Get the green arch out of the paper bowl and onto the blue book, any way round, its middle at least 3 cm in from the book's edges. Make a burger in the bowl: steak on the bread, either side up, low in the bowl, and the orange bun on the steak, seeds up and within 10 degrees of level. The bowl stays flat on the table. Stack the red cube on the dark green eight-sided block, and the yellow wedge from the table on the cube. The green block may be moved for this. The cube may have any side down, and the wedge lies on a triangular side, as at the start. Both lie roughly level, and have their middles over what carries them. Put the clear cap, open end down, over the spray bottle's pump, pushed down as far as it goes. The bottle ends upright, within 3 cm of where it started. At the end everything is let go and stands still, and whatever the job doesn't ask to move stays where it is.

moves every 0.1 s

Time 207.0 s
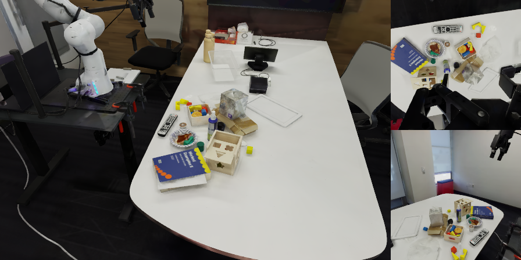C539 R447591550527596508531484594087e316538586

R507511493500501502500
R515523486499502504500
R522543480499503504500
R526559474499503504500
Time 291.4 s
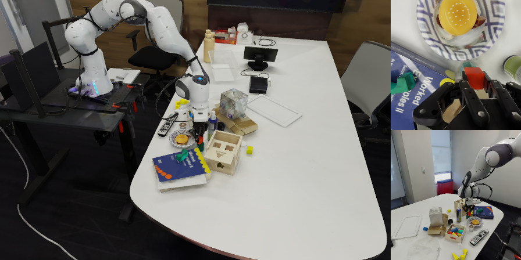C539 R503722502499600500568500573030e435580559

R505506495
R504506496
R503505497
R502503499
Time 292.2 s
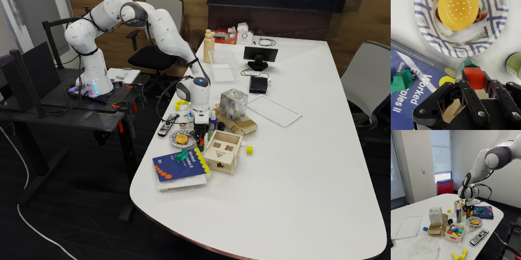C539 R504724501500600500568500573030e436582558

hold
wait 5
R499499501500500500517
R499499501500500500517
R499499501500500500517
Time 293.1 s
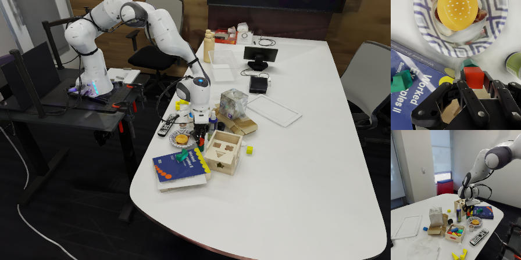C539 R504724501500600500569500573040e436582558

R499499501500500500511
hold
hold
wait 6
R499485500
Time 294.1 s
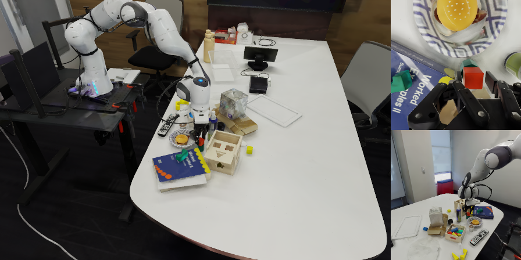C539 R505724501500600500569500573047e436581559

R499470500
R488460508500499501500
R477455517500497501500
R459459531501496502500
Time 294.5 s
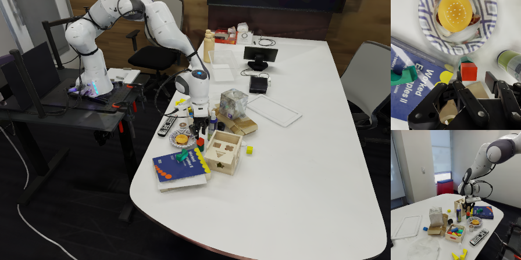C539 R503714503501600500569499573047e433574561

R447464540500494502500
R451470551500491502500
R459475559500489502500
R471485566499490501500
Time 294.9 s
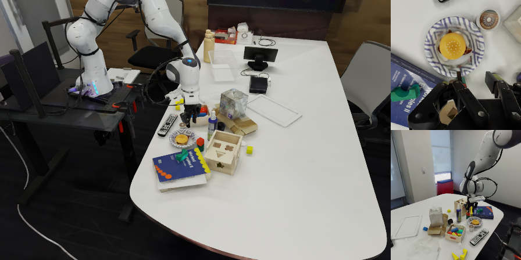C539 R492707519500600501564499577047e427560568

R480493569499491501500
R485502571499492500500
R488506570499494500500
R490508568499494500500
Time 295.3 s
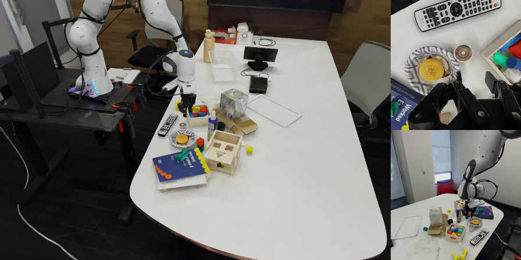C539 R487707542499600501556500583047e423554578

R492508567499495500500
R494508567499495499491
R495508567500495499491
R496508568500495499493
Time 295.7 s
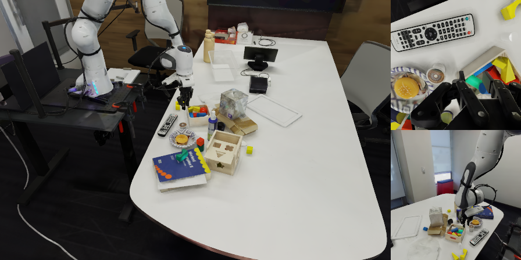C539 R484711564499600500550501587037e422553587

R496508567500495499500
R497509567500495499500
R497510567499495499500
R498512567499496499500
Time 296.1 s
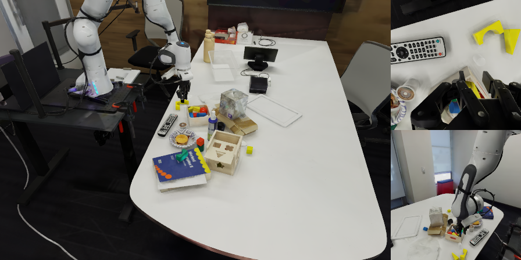C539 R481713586499600500544500590037e421554596

R499515567499497499500e501512530
R500521563499497500500e505518529
R501526558499496500500
R504529543499495500500
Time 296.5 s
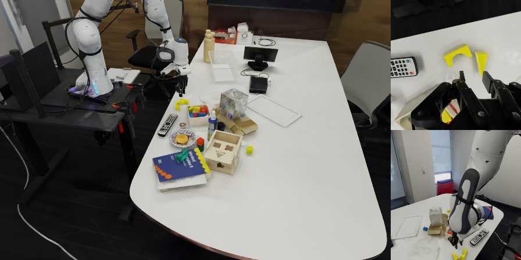C539 R477716607499600501540500592037e419556605

R509531532499495499500
R512529518499497499500
R513527509499498500500
R514521504
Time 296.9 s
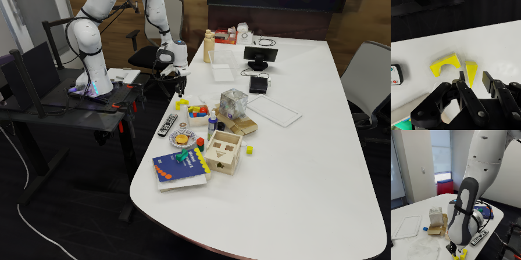C539 R476722613499600500536500593037e421560609

R514515502
R514511502
R513509502
R512508501
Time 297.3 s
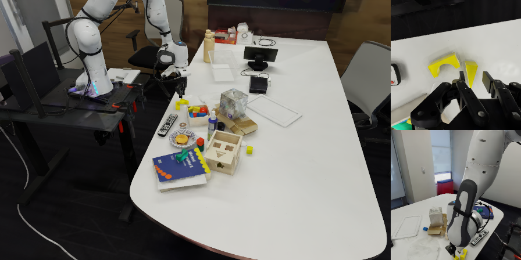C539 R477723613499600500536500593037e422561609

R511508501
R510508500
R507507499
R504504499
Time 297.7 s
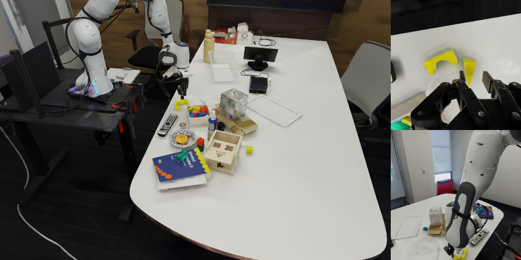C539 R479725614500600500536500593037e423563610

R501502499
hold
R498498501
R498497502
R498497502
R498497502
R498497501
R498497501
R498497500
R498497500
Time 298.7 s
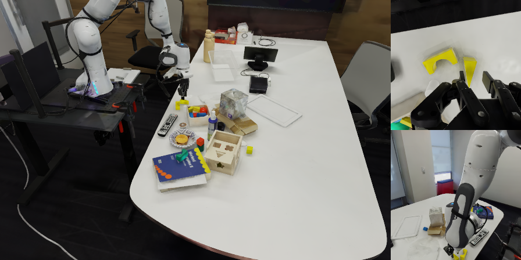C539 R480726614500600500536500593037e424564609

R500503499500500500494
R502508498500500500494
R503512497500500500495
R504515496
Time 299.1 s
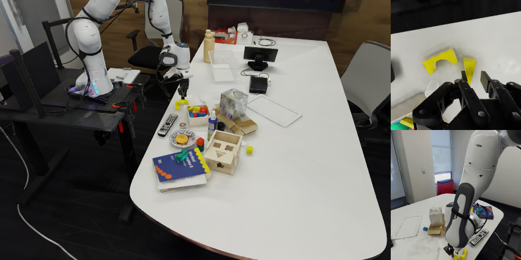C539 R480726614499600500536500593031e424564609

R504518496
R504519497
R504520498
R505517499
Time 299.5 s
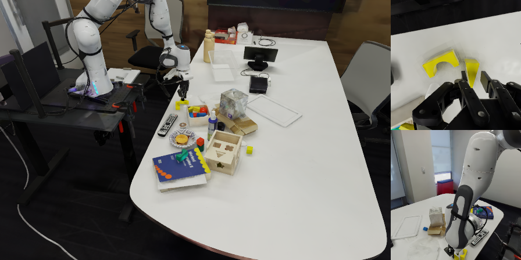C539 R479729613498600500537500593031e426566608

R505515498
R504514498
R504512498
R504511497499498498500
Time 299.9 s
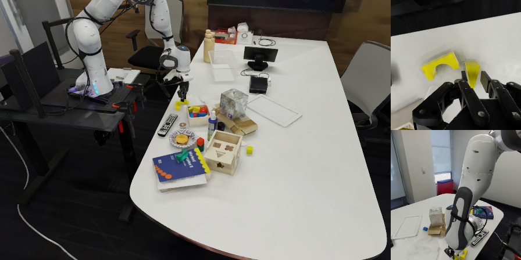C539 R479730613497600500537501593031e426568609

R505510497499498498500
R506509497499498497500
R506509497499498497500
R506509497499498497500
R505508498
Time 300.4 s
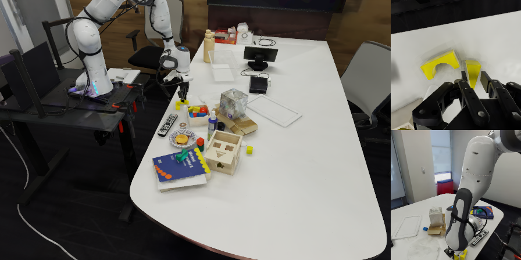C539 R480731613499600500536501593031e427569609

R503506498
R502504499
hold
hold
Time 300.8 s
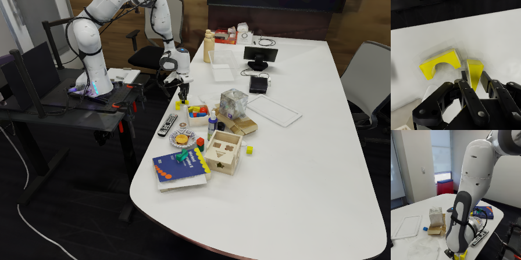C539 R480733612500600499535501594031e428570609

R500498501
R500498501
R499498501
R499498500
R499498500
R499498500
R499498500
R499498500
R499498500500501501469
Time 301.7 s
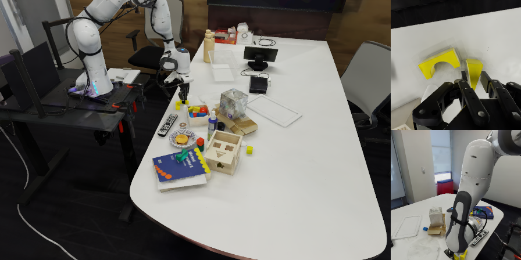C539 R481733613500600499535501594030e428570609

R499498500500501501469
R499498500500501501471
R499498500500500501481
R498499500500500501483
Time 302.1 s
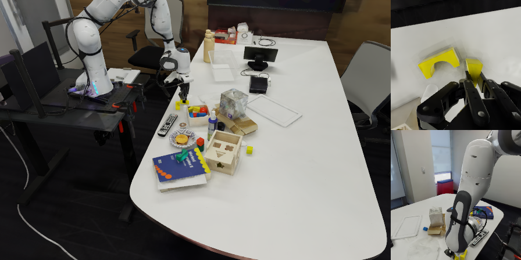C539 R481733613500600500536500593017e428570609

R498499500500500501483
R498499500500500501483
R498499500
hold
hold
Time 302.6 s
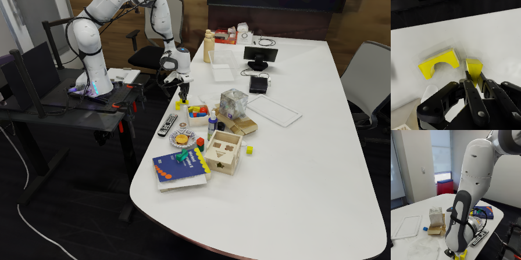C539 R480733613499600500536500593017e428570609

hold
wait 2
R499486499
R499472499
R498453498500501500490
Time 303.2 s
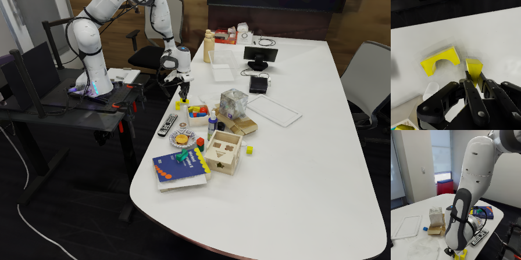C539 R481730612499600500536501593017e426567609

R496438497
R494430486500504500490
R492428476500505500490
R491443455500506500490
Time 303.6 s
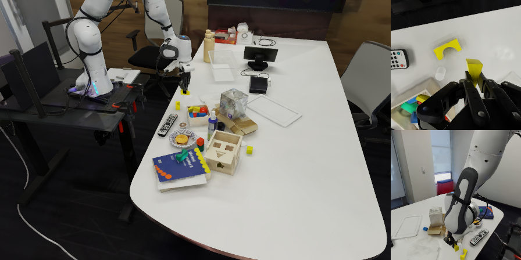C539 R482711608500600500539500592017e417554606

R491459439500506500490
R492477427499505501490
R495488421499503501490
R498493419499502501490
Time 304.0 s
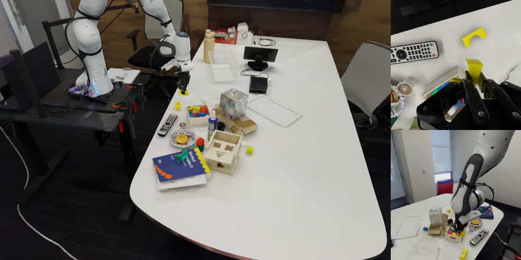C539 R481703587499600500545500589017e413547597

R501495420499502500490
R503495422499502500490
R505496424500502500490
R508497424500502500490
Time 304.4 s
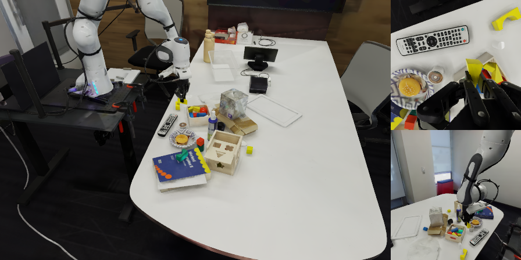C539 R480702563499600500550500587017e415546587

R512498424500502499490
R516501422499502499490
R518505421499502500490
R521510421499502501490
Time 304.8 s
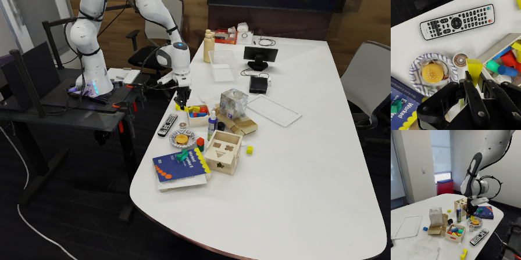C539 R482699540500600501554499584017e417547577

R523514419498502501490
R529519420498502501490e527536461
R533522421498502501490e529542461
R542527428498502501490
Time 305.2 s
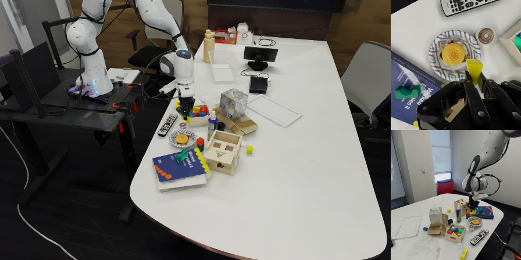C539 R488700518500600501558499582017e422554568

R550531435498502501490
R550532451
R548532463498500501490
R538529474
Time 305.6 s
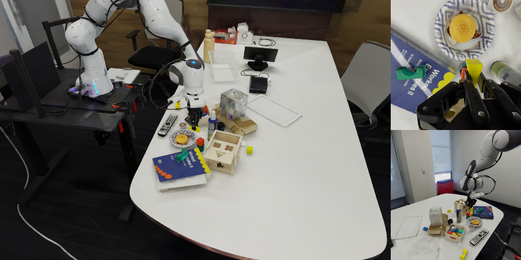C539 R499705505501600501559499581017e428564561

R530524481
R521519486
R514514490
R509512492
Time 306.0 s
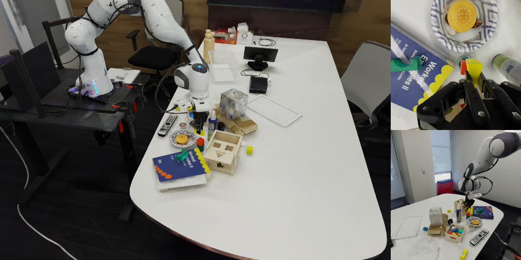C539 R504708502500600501559499581017e431570560

R507510493
R505510493
R505510494
R504510495
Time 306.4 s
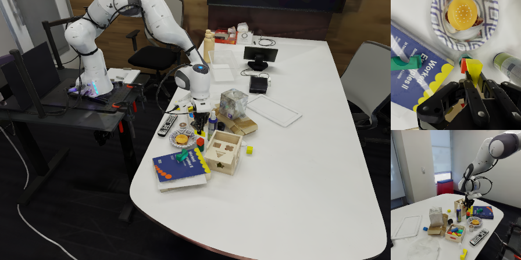C539 R504709501500600500559500581017e431571559

R503508496
R502504498
R502501499
R501499500
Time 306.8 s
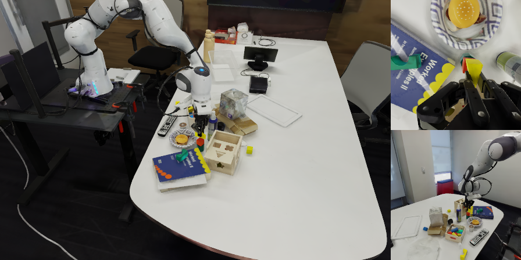C539 R505711500499600500559501580017e432573558

R501498501
R499498501
R499498501
R499499501
R499499501
R499499501
R499499501
R499499501
R499502500
R500505500
R501508499
R501509499
R501511498
